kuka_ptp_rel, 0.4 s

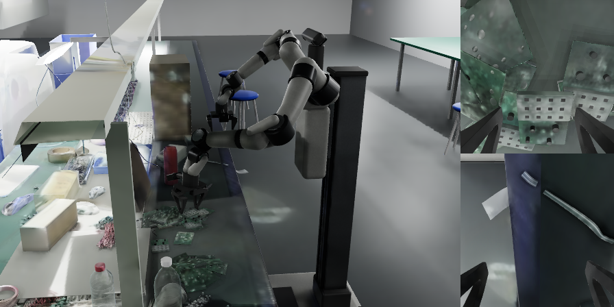R joints -56 95 -73 -119 -3 12 -56, 301 -371 142, -1 2 -100, 100 1 -1, 89. L joints -41 40 -51 -95 10 71 -39, 472 217 51, 8 1 -100, -78 -62 -7, 67. Camera 492 1795 828, -10 -93 -34, -99 11 0

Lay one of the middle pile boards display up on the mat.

L: PTP_REL {A1 0.79, A2 -0.79, A3 0.10, A4 1.46, A5 -0.70, A6 -1.02, A7 0.27}
L: GRIP(66.7)
